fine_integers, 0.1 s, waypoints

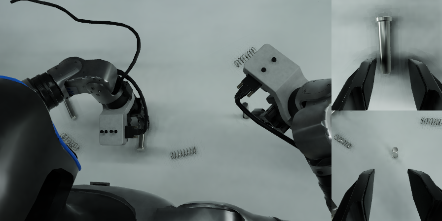R 212 -195 146, 30 49 -82, 76 -64 -11, 38. L 220 63 14, -22 -10 -97, 1 99 -10, 36. Camera -3 -198 708, 34 26 -90, 9 -96 -25
21247,-19526,14612,-24733,-10901,-7087,3757,22009,6325,1434,-336,-29153,1464,3561

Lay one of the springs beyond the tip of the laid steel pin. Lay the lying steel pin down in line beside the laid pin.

20395,-16393,12581,-24000,-13133,-5065,3660,22405,7684,3587,-179,-29269,1402,3669
